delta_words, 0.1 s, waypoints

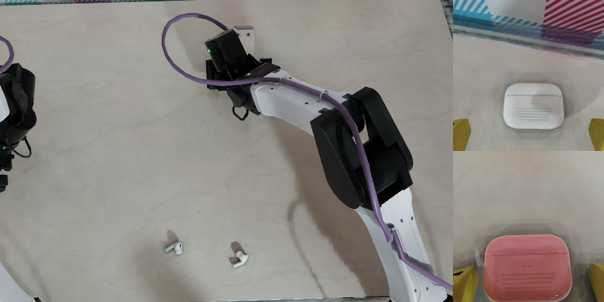R 17 782 556, -1 70 71, 100 -1 3, 83. L -484 743 313, -70 69 -18, -25 0 97, 87. Camera 795, -1 91 42, 100 1 0

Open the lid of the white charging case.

R left 1 up 39 near 23 tipaway 1 ccw 1 open 1 L left 15 down 26 away 1 tipaway 0 open 1
